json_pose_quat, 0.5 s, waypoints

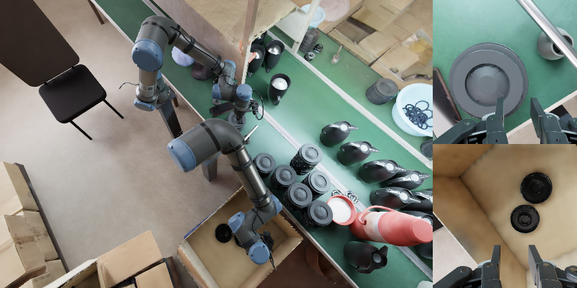R -163 -753 151, 7 16 -98, -57 -81 -17, 32. L 251 -243 158, 1 2 -100, -58 -81 -2, 30. Camera -242 -622 1361, 23 27 -94, 76 -65 0
{"right": {"position": [-0.163, -0.753, 0.151], "rotation": [0.087, -0.950, 0.299, -0.010], "gripper": 0.032}, "left": {"position": [0.251, -0.243, 0.158], "rotation": [0.009, -0.952, 0.305, 0.000], "gripper": 0.030}}

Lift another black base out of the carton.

{"right": {"position": [-0.236, -0.744, 0.146], "rotation": [0.003, -0.954, 0.300, 0.000], "gripper": 0.031}, "left": {"rotation": [0.009, -0.952, 0.305, -0.001], "gripper": 0.031}}
